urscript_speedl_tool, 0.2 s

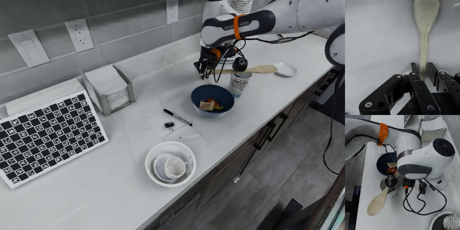R 173 557 795, 1 100 -1, -92 1 -39, 24. Camera 570, 1 73 68, 100 -1 0

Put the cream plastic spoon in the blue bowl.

speedl(in_tool([-0.001, 0.000, 0.001, 0.00, 0.00, 0.00]), a=5)
rq_move(186)
